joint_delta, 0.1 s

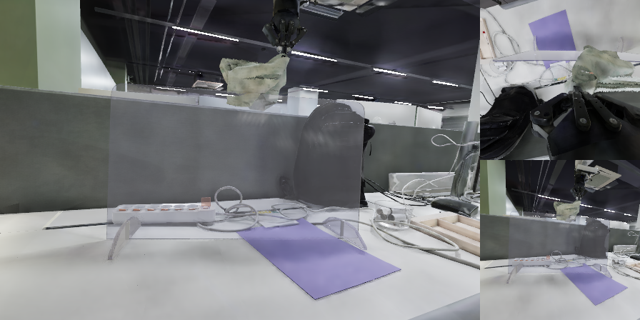R joints -4 23 -4 -63 3 85 7, 655 -74 519, -2 1 -100, 27 96 0, 1. Camera 40 309 282, 91 -39 -10, -39 -92 5

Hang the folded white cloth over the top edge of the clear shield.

R517394499321485579511499
